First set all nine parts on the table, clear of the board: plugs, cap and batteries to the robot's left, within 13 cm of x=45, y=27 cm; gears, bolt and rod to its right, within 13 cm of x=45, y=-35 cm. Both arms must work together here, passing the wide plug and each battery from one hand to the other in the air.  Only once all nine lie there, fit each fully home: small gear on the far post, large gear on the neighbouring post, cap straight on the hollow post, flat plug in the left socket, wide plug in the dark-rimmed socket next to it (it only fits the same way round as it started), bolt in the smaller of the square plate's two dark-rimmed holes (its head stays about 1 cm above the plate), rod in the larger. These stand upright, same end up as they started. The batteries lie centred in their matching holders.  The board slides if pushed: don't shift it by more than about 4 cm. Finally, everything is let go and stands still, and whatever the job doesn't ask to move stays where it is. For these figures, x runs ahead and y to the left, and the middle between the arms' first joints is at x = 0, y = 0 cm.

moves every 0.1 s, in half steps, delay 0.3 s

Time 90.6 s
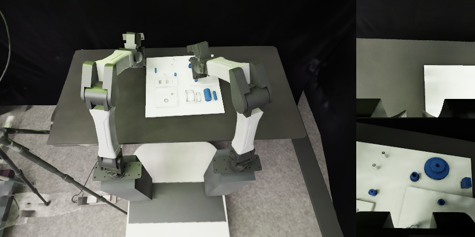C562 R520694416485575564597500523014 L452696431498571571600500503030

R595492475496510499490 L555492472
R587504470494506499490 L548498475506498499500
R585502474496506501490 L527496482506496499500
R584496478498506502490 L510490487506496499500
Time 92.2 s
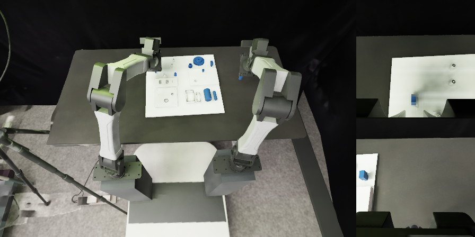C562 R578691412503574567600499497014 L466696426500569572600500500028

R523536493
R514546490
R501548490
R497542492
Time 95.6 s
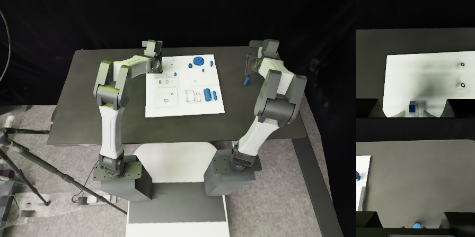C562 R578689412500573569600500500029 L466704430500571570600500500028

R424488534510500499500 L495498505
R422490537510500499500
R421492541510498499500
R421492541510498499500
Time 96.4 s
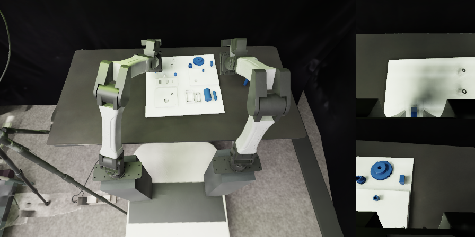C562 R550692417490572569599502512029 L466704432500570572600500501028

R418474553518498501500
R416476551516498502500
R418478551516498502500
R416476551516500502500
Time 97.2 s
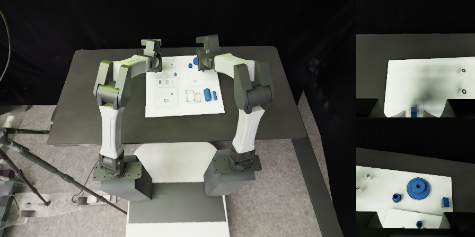C562 R523692428484566573598501521029 L466704432500569572600500501028

R457482530512500502500
R466490525510502501500
R476494523510504501500
R482496524510504501500
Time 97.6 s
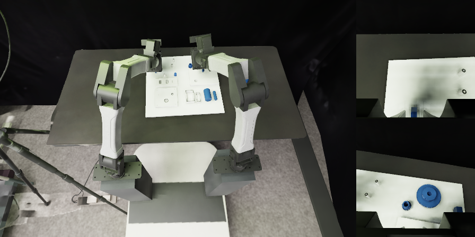C562 R518693430482565574597500523029 L466704432500569572600500501028

R481498521508504503500
R481498519508504503500
R479500517508504503500
R479500517508502501500
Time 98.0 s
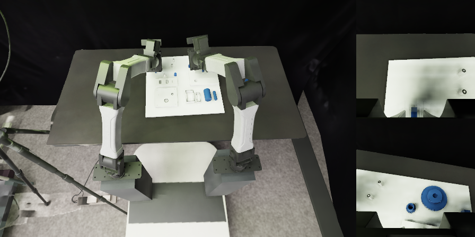C562 R516695431483564575597500523029 L466704432500569572600500501028

R480500515508502501500
R484496514506502501500
R486492512506504501500
R488490510506504501500
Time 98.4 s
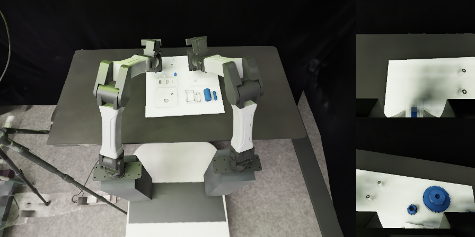C562 R515698432482564575597500523029 L466704432500569572600500501028

R488488510506504501500
R488488510506502501500
R488490510
R490490511
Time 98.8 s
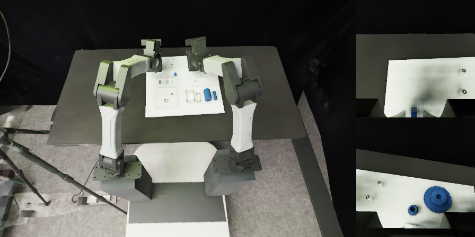C562 R515698432483563575597500522029 L466704432500569572600500501028

R493490509
R497490508
R499490506
R499494504
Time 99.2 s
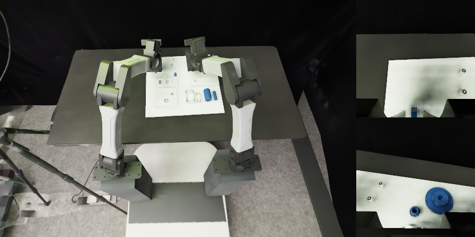C562 R514698432483563576598500522029 L466704432500569572600500501028

hold
hold
hold
hold
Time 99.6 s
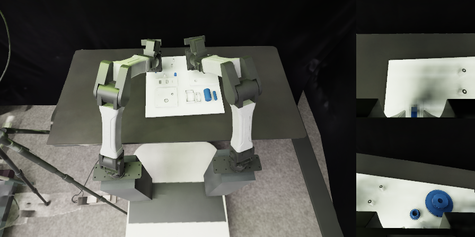C562 R513697433483561577598500521029 L466704432500570572600500501028

R499508518 L500500500500500500472
R497516536 L500500500500500500472
R496524542 L500500500500500500485
R499530532 L502500500500500500494
R502532516 L500500500500500500494
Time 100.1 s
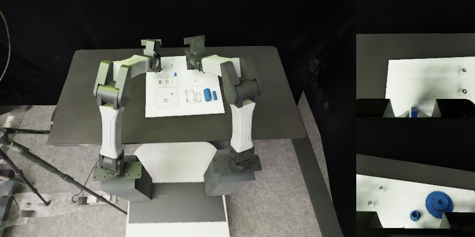C562 R512697436483560578598500521029 L466704432500570572600500501007

R505530511 L500500500500500500494
R507520507 L500486500
R507510507 L500470500
R507502505 L494446499
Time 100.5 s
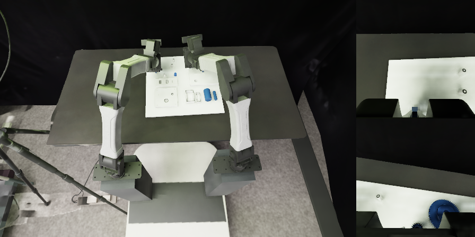C562 R511702440483562577598500521029 L466704432499570572600500501007

R507498507 L486426498
R507500505 L458432496
R508500503 L430440494504498499494
R508502503 L414448494
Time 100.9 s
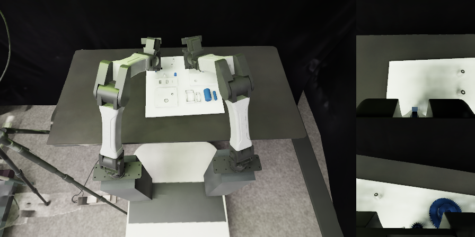C562 R511702440483562577598500521029 L465701432499571571600501501007

R506502501 L410462491504500499494
L419478486
L427484487502504498494
R496502499 L431482488505506497494
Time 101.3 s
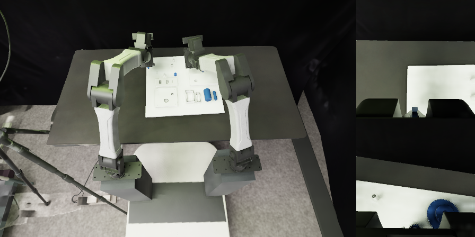C562 R512702441484561577598500521029 L451696433495570571600502506007

R498504498 L430474492507506497494
L428468496511504495494
L428466498512504498494
L458466500512506498494
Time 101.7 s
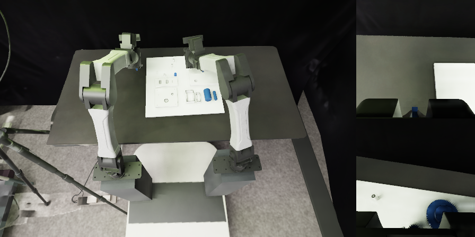C562 R512702441483561577598500521029 L437698431494573568600502507007

L470484500510508497494
L480496501510508497494
L482504499508508497494
L490510501508506497494
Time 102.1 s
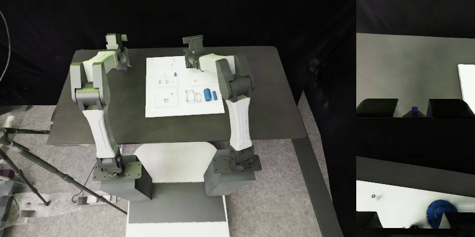C562 R512702441483561577598500522029 L425698430492573568600502510007

L492512503508504497494
L500518502508504497494
L506522501507506497494
L506524501504506499494
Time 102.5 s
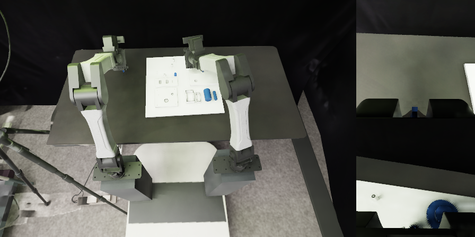C562 R512702441483561577598500522029 L422700430493571570600501508007

L504526501
L502528498
L503532496
L503528494
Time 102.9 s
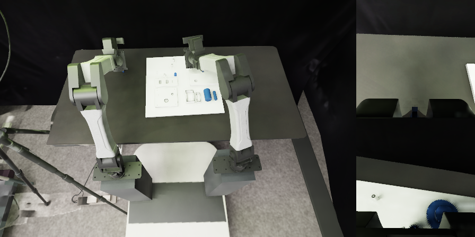C562 R512702441483561577598500522029 L422701431494570571600501507007

L503522494
L505516495
L505512497
L505512495
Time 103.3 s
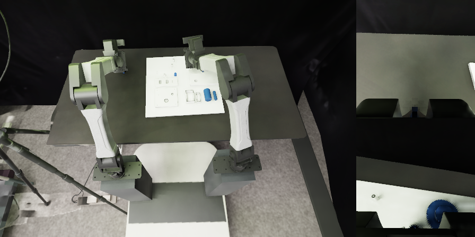C562 R512702441483561577598500522029 L422704431494570571600502507007

L505514495
L503512494
L503506496
hold
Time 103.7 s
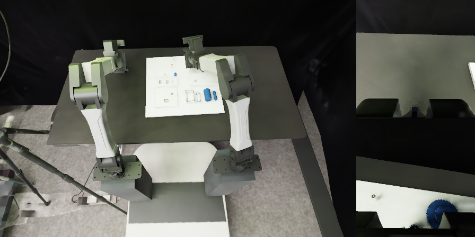C562 R512702441483561577598500522029 L422704431495570572600501506007

hold
hold
hold
hold
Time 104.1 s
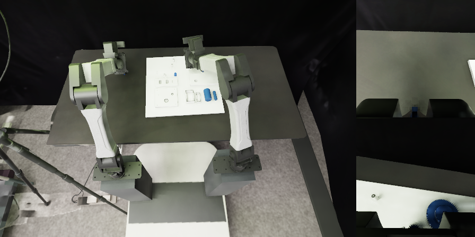C562 R512702441483561577598500522029 L422705431496569572600500506007

hold
R500498500500500500477 L500500500498500500516
R500498500500500500477 L500500500498500500516
R500500500500500500490 L500500500500500500515
R500498500500500500494
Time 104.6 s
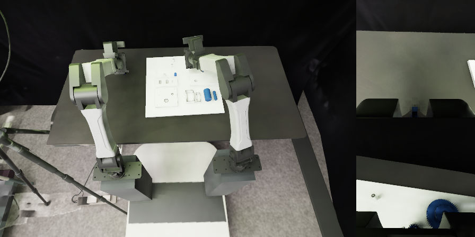C562 R512702441483561577598500522017 L423705431496569572600500506007

R500498500500500500494
R500500500500500500494
hold
hold
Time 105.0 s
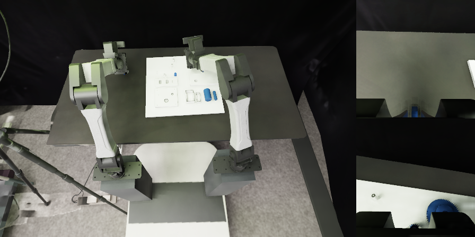C562 R512702441483561577598500522013 L423705431496569572600500506021

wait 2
L501478496
L499456492
R500484500 L500434488
R500470500 L500412488
R502444498 L528404490508506501509
R503416496 L556408492512512500509
R526408488500502500490 L581428487510516499507
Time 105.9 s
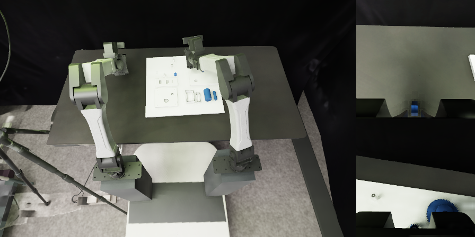C562 R512702441483561577598500522013 L423705427496573568600500505021

R545400482504506503490 L600450478506520499500
R568410477508508503490 L606470467500522500500
R583432472508510501490 L600476462500520500500
R588460464504508501490 L592470465502518500500
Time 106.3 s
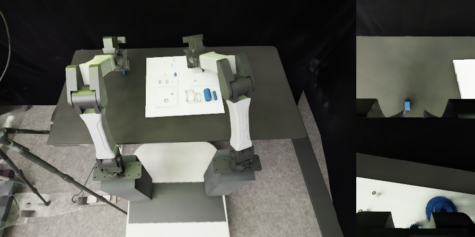C562 R514698439484564575598500521013 L431695427500570572600500499030

R582472465504506501490 L590464466504516499500
R577468471506506501490 L589458470504516499500
R574456476510506501490 L591460471504516499500
R574454476512504502490 L562464477504510499500
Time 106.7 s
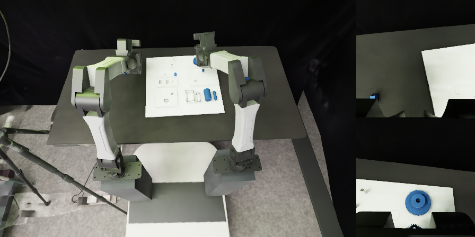C562 R530695432490566575599500514013 L448696421510571569599500485030

R574454476512504502490 L531470482
R574454478514504502490 L506474489
R572454478514504502490 L497474492502494498500
R572454478514504500490 L497474493504494499500
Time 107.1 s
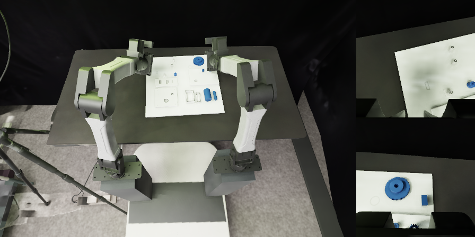C562 R541696427493566574600500510013 L459694419516571569597500477030

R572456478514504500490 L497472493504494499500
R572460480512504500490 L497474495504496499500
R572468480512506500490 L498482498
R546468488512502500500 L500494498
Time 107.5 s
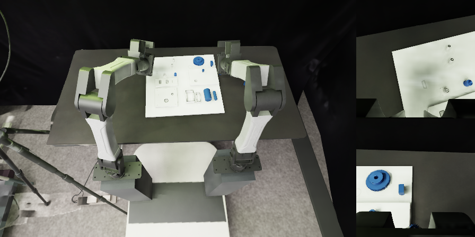C562 R553695422496566575600500505013 L458693418515571569598500478030

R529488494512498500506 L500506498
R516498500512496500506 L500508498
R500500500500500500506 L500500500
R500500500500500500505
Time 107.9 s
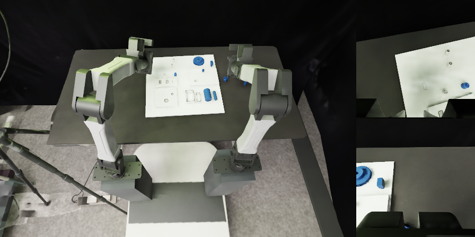C562 R564696418500566575600500500000 L458690418515569571598500479030

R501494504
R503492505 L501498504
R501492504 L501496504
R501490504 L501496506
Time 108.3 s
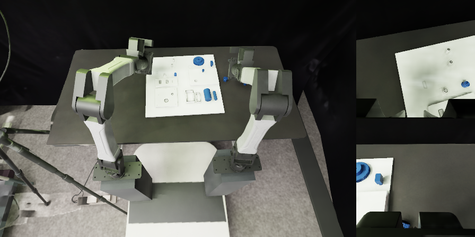C562 R563698417498566575600501501002 L458691418515570570598500479030

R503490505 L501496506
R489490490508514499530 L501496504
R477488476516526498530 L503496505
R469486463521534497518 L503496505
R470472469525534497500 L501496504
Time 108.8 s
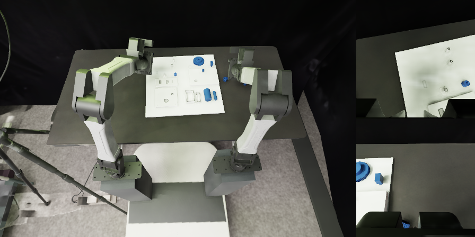C562 R563698417499565576600501501014 L458691417515570570598500479030

R483454490531536496500 L499496506
R501448508531530498500 L501498504
R503454505527526498500
R502460500522524499500
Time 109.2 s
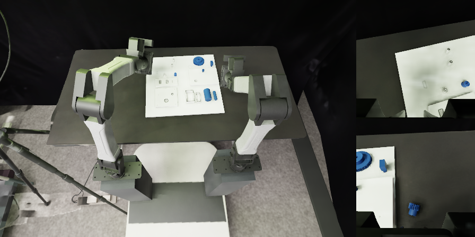C562 R557702409510563577599498489032 L458690418515570570598500479030

R497466493520522499500 L500504500
R493468493520520501500 L498504500
R495468493520518501500 L500504500
R497468493518518501500 L500504498
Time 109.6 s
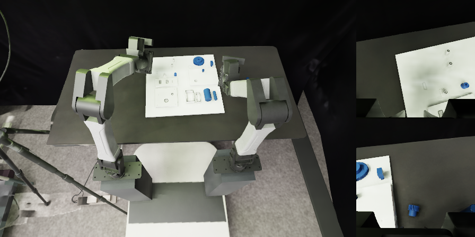C562 R556700408519557580598498479032 L458690418515569570598500479030

R498466498518516501500 L500504498
R500466502516512500500 L500504498
R502468502514508502500 L500504500
R504472503512506502500
